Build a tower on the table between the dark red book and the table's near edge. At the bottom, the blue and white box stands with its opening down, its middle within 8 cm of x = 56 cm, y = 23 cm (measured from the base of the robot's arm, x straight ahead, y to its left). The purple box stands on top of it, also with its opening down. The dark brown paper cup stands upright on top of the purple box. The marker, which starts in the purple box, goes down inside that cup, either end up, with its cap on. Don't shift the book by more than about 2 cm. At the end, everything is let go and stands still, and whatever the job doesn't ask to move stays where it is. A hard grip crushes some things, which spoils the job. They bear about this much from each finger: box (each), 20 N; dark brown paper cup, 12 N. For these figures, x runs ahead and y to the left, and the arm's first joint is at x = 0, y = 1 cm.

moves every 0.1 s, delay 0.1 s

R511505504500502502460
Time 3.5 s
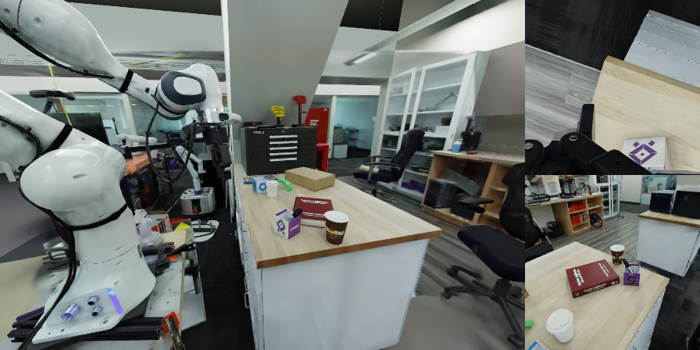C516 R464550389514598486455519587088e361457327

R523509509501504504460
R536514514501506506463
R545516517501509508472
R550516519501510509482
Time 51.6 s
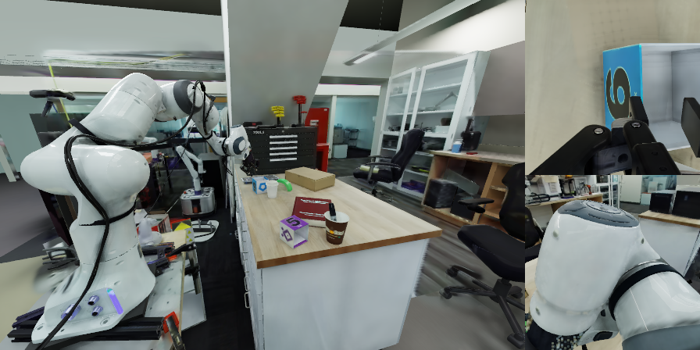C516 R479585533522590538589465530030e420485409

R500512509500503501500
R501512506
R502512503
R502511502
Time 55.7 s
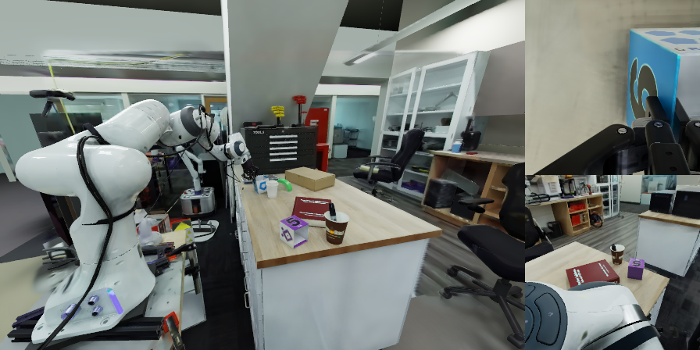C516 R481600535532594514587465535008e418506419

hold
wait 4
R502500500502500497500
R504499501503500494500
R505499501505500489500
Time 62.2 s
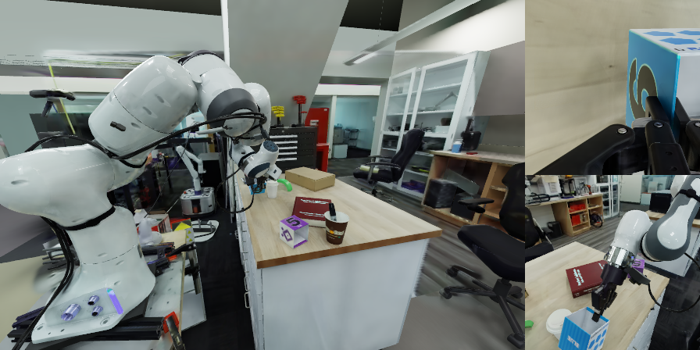C516 R489591490481573565478432570008e473487355

R509510460501498503500
R511510456501498503500
R507509464501498503500
R507515466501498503500
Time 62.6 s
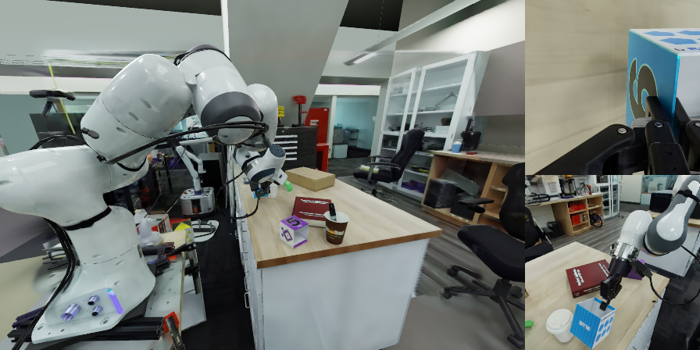C516 R494592480480571567479430568008e475490344

R505521468501498503500
R501527474500498502500
R499531479500498502500
R498531481499498502500
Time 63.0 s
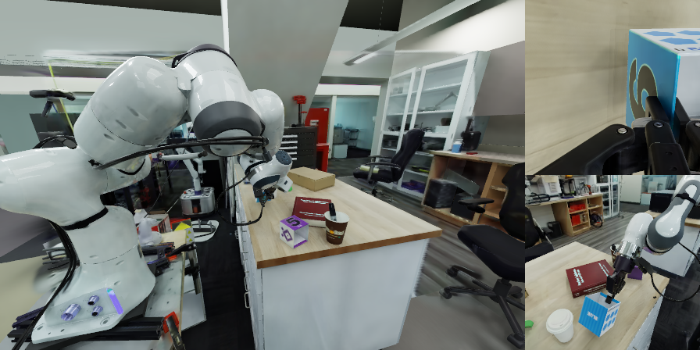C516 R498596472479570569479428566008e477493336

R499530481
R500528481498499501507
R502526481498499501507
R501522484498499501505
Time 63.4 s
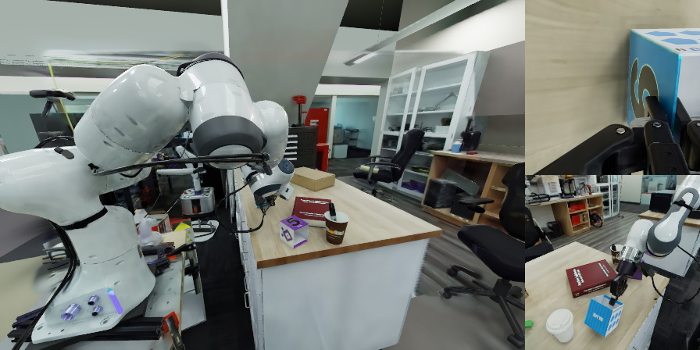C516 R498603467478569569479428566012e478498333

R500520486
R500520488
R499519489
R499517491
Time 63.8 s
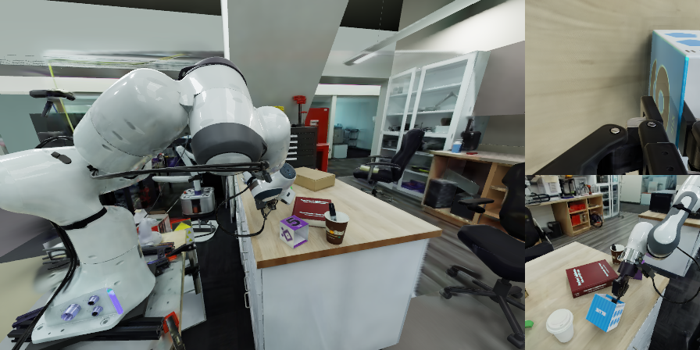C516 R499606465478569569479428566015e479500331

R500516491498499500507
R501516490498499500507
R502517489498499500505
R502517489
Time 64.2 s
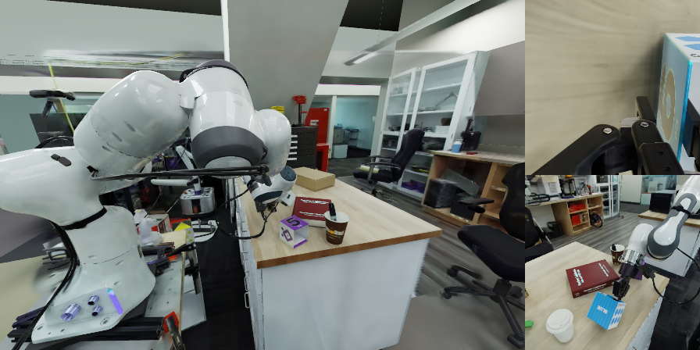C516 R499608463477569568479428566022e479501331

R501515491
R500513493
R500511495
R500510495
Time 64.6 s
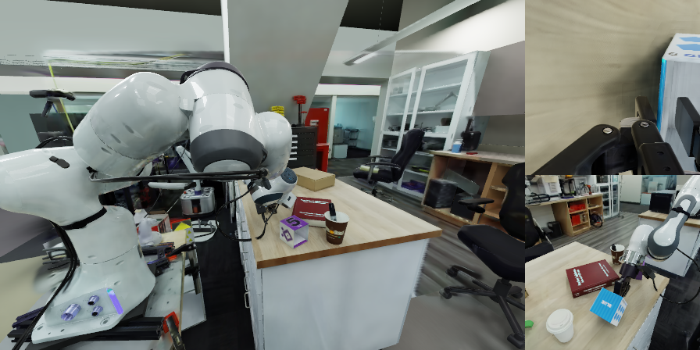C516 R499610462477569568479428566022e479502330

R500509496
R500506498
R499503499
hold
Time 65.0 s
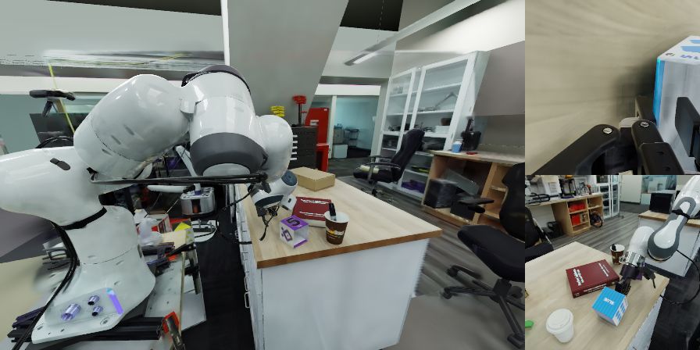C516 R499612461477570568478428566022e480503330

hold
hold
hold
hold
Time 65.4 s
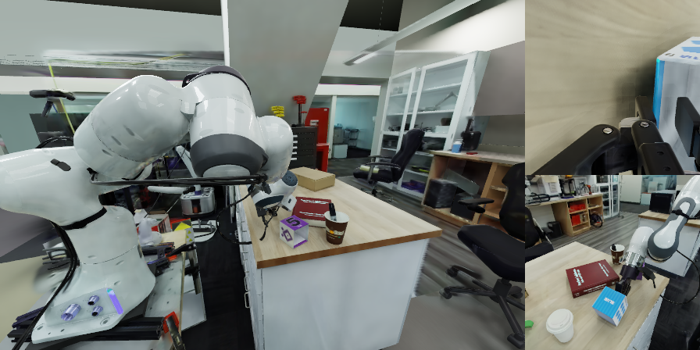C516 R499612461477570568479429567022e480503330

hold
R502499495
R504499490
R505498484
R506498478
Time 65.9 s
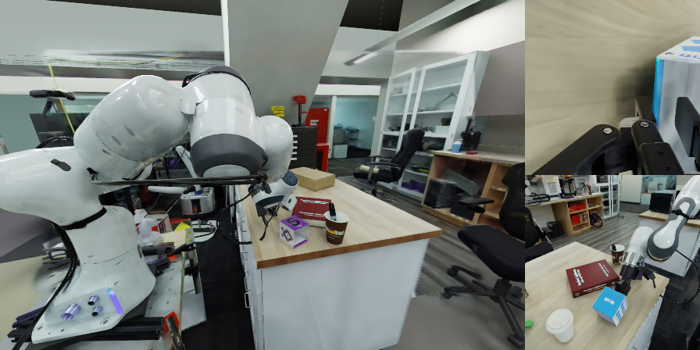C516 R499612460477570567479429567022e480503329

R507487474
R506475471
R504455471
R501440471
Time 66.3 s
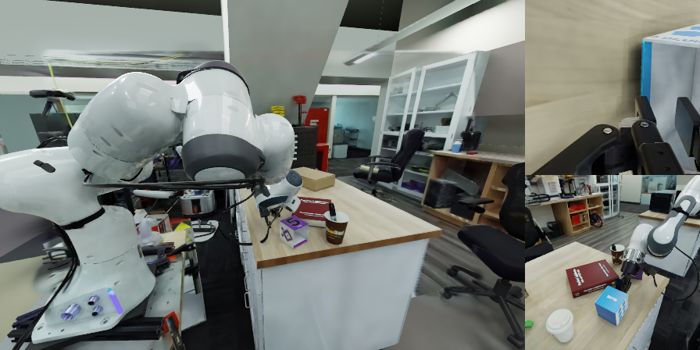C516 R503610456477570568481428567022e478502325

R495446480491499496540
R490457489483499494540
R486476501476499492540
R485486509472500490540
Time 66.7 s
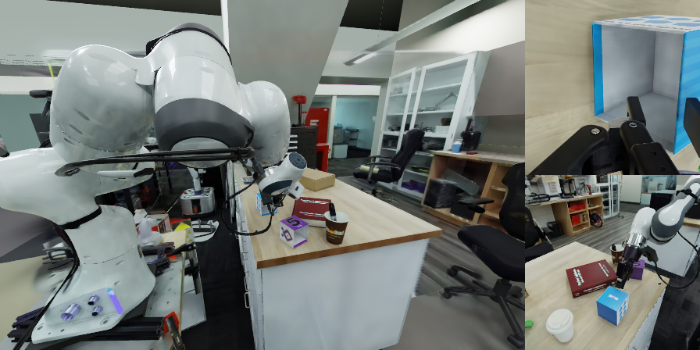C516 R504595452477573565479432570038e473491322

R489492512470500489540
R495494511470501488537
R502492510470501487529
R505490510471501487520
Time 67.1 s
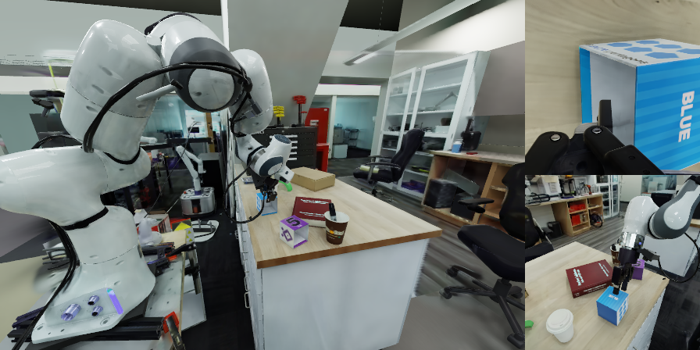C516 R498594459482589543473454585072e465475342

R505490510472501487511
R504491510475501489500
R504495505482501492500
R504498504485501494500
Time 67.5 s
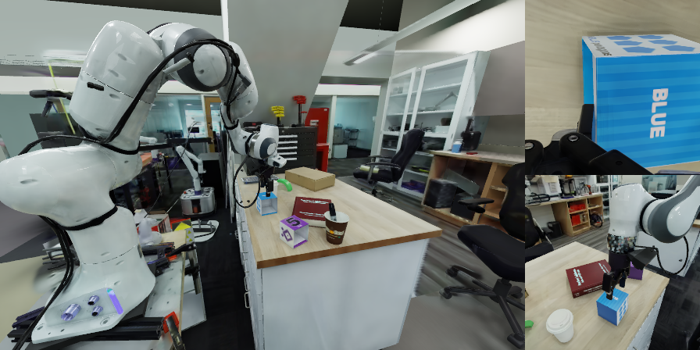C516 R497591464493598517470482594088e456467361

R504502501486500496500
R503504501487500497500
R500504504488500497500
R498505506489499498500
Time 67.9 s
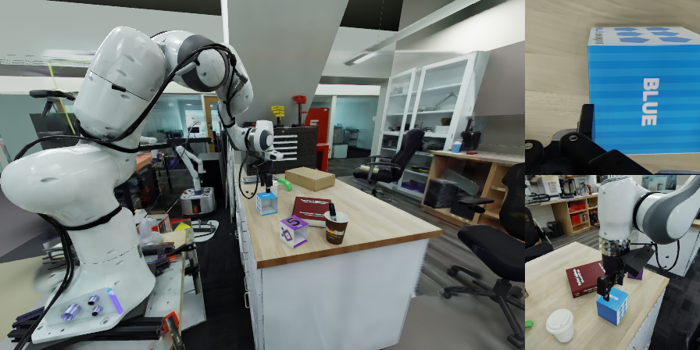C516 R498589466500600503470497595088e452467368

R497507507490499499500
R497509507491499500500
R498512505494499501500
R499513503496499502500
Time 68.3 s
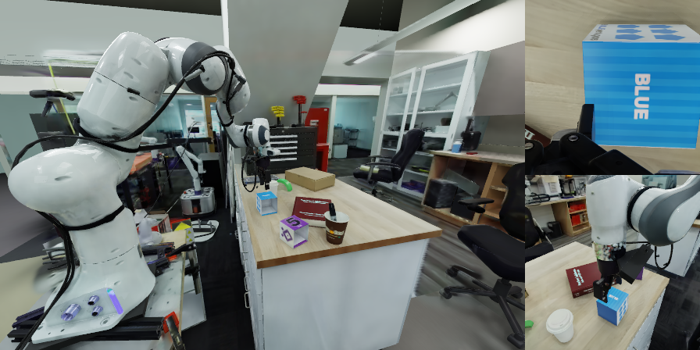C516 R497587468504600493471508595088e450468373

R500514500498499503500
R500514499499499503500
R499513498499499503500
R498513499499499503500
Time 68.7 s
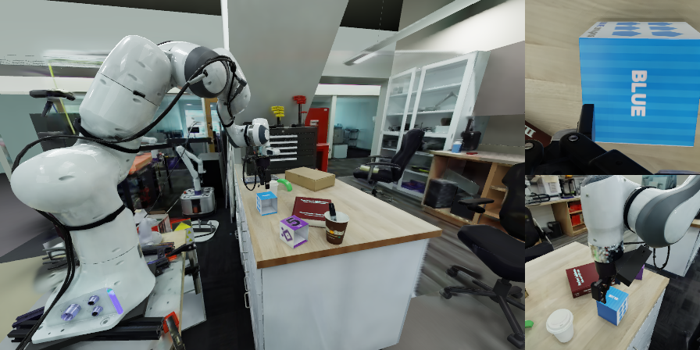C516 R497587468504600491471510595088e451470375

R497511499499498503500
R498508500
R499504501
hold
